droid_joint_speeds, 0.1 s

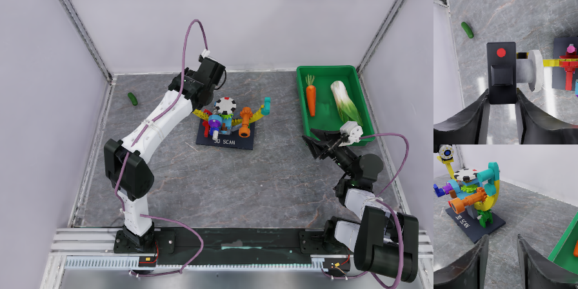R joints -14 65 11 70 -53 12, 295 -234 202, 75 64 15, 65 -76 0, 33. L joints -32 108 107 -56 -40 -1, 418 161 237, 70 30 -64, -11 -85 -52, 28. Camera -149 24 948, 48 4 -88, 1 -100 -4

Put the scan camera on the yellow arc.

[0.00, 0.00, 0.00, 0.00, 0.00, 0.00, 0.60, 0.00, 0.01, 0.01, 0.00, 0.00, 0.00, 0.85]
